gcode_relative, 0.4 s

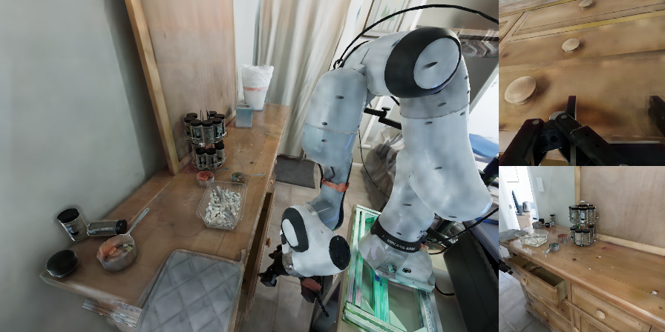R 338 198 137, 50 -17 -85, 3 98 -17, 72. Camera 238 599 817, 37 -75 -55, -88 -47 6

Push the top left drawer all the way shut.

G91 G1 X28.2 Y6.4 Z-5.8 A1.1 B-4.4 C0.7 S71.8
